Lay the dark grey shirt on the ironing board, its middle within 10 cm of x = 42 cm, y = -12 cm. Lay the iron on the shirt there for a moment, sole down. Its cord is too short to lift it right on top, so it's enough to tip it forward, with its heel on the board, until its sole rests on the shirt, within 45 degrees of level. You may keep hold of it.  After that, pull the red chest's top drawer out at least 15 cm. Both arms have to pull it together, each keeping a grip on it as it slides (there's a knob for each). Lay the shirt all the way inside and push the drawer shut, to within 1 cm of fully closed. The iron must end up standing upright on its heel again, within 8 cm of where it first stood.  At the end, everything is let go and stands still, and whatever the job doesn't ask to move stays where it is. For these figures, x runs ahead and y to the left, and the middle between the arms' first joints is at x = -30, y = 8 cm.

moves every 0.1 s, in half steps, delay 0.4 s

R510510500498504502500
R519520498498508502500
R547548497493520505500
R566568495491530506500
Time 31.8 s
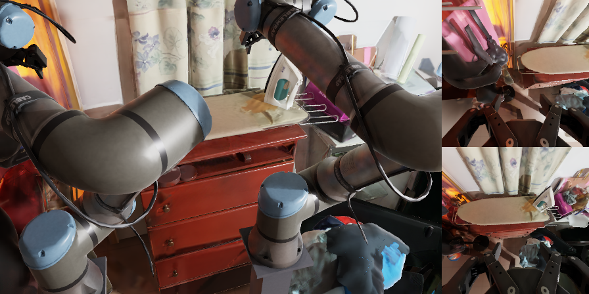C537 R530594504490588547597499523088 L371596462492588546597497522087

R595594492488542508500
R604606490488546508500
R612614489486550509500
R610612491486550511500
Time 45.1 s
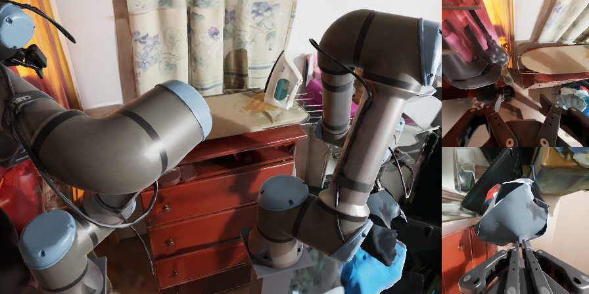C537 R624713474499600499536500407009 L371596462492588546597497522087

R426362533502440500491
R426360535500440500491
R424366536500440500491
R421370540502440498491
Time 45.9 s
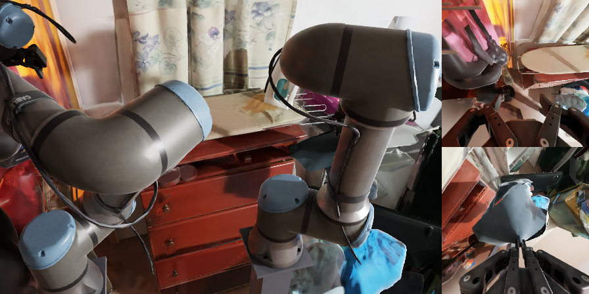C537 R597663485499600499590500457009 L371596462492588546597497522087

R403426569500446500491
R402436573500448500491
R397450580500448500491
R394458585502450500491
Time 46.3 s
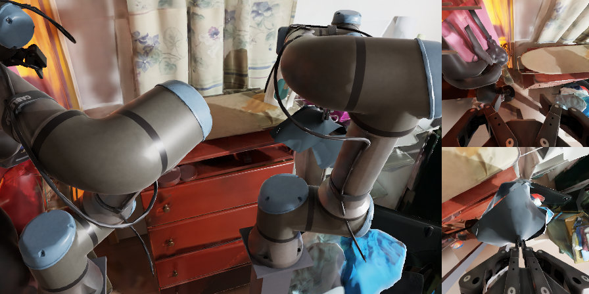C537 R582643494500600499600500492009 L371596462492588546597497522087

R390472593502452500491
R388480596500452500491
R382490601500452500491
R382494605500452500491
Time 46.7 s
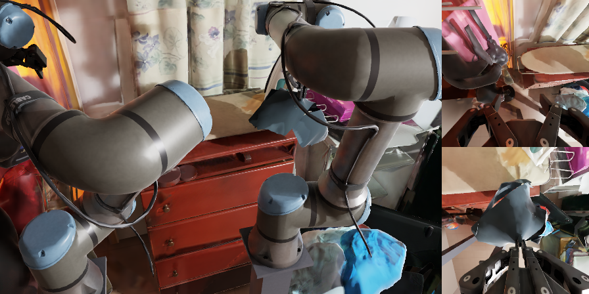C537 R563632508500600499597501525009 L371596462492588546597497522087

R381498607500454500491
R381496607500454500491
R382496605500454498491
R382496605500454500491
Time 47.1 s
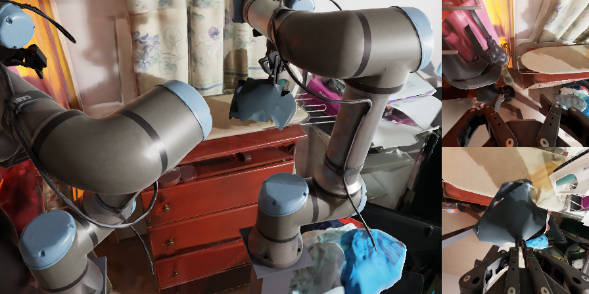C537 R542629526499600499584501554009 L371596462492588546597497522087

R384498606500454500491
R384502604500454500491
R397520592502460500491
R409536580500468500491
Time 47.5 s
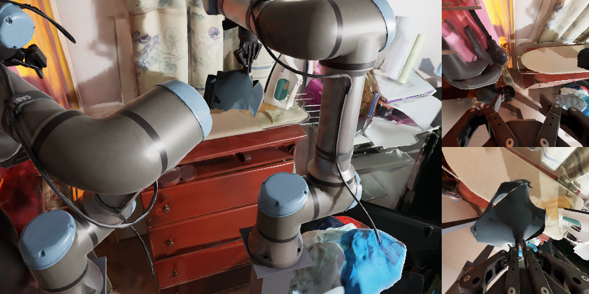C537 R520628545500600499565501576009 L371596462492588546597497522087

R433568560500480500491
R445588550500486500491
R465610532500494500491
R473618525
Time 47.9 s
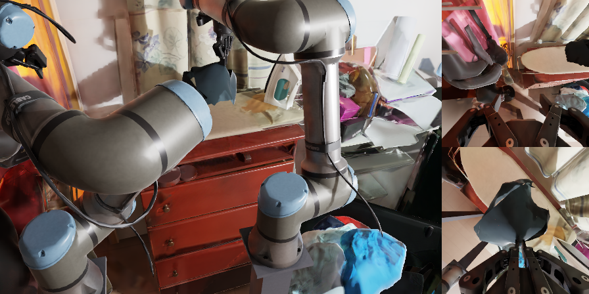C537 R499631565500600499540501592009 L371596462492588546597497522087

R483610513
R488596510
R493574503
R496562501
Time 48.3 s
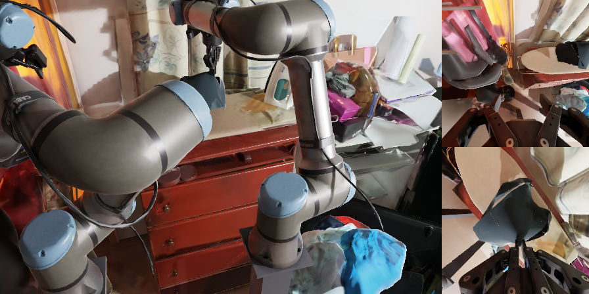C537 R491649572500600499535501594009 L371596462492588546597497522087

R498540500
R500526500
R500510500
R498506500
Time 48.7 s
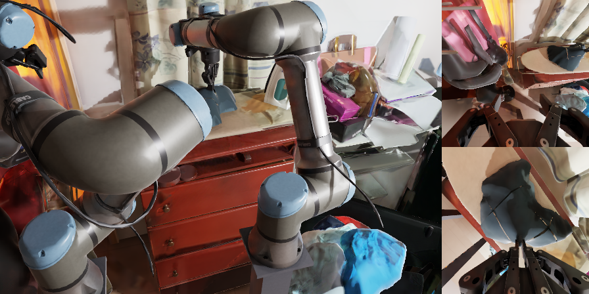C537 R489663574500600499535501594009 L371596462492588546597497522087

hold
hold
hold
hold
